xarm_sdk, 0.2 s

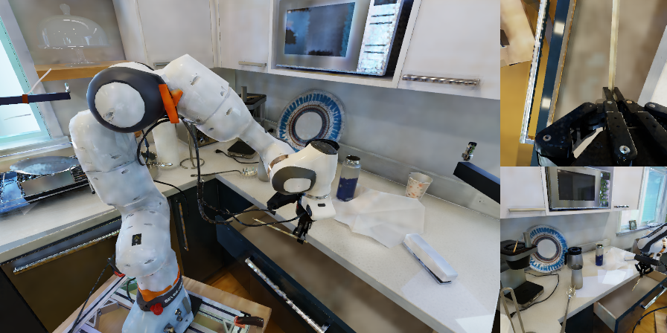R 271 -356 52, 5 7 -100, 97 -25 3, 6. Camera -317 -402 626, 82 32 -47, 36 -93 0
arm.set_servo_cartesian([271.4, -355.7, 52.4, 178.0, -4.7, 75.6])
arm.set_gripper_position(59)

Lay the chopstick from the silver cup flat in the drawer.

arm.set_servo_cartesian([264.9, -367.5, 7.8, 180.1, -5.1, 71.8])
arm.set_gripper_position(0)
